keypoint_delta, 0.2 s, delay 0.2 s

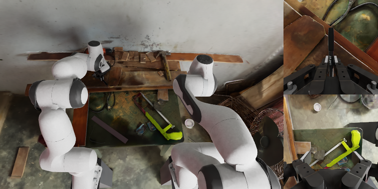R 274 884 517, -1 100 2, 0 2 -100, 85. L -284 1056 769, -5 100 -4, -73 -6 -68, 10. Camera 1196, 1 86 51, 100 -2 0

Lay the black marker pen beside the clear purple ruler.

L499499499509501507495500493
